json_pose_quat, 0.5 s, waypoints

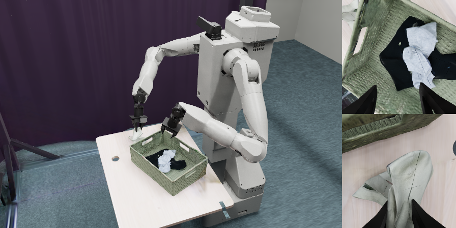R 547 -48 105, 17 33 -93, 98 1 18, 25. L 426 157 190, 23 -28 -93, -73 59 -35, 51. Camera 895 1494 1302, -28 -77 -56, -94 34 0
{"right": {"position": [0.547, -0.048, 0.105], "rotation": [0.055, -0.680, -0.709, -0.179], "gripper": 0.025}, "left": {"position": [0.426, 0.157, 0.190], "rotation": [0.045, -0.416, 0.891, -0.176], "gripper": 0.051}}

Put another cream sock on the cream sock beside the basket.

{"right": {"position": [0.529, -0.049, 0.076], "rotation": [0.050, -0.683, -0.708, -0.171], "gripper": 0.000}, "left": {"rotation": [0.046, -0.416, 0.891, -0.175], "gripper": 0.052}}
